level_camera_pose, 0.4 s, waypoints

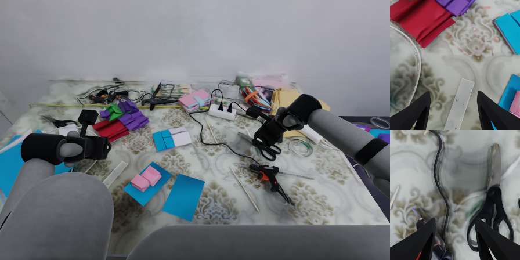R 241 545 477, -29 93 24, 65 1 76, 43. L -309 501 410, 5 76 65, 100 0 -9, 50. Base. Camera 643, 0 72 70, 100 -1 0
R560636369471593524565501576043 L423625353505576565600500491050 B500500500

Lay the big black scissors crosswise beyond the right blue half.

R560636369471593524565501576044 L423626353505576565600501491052 B519494500
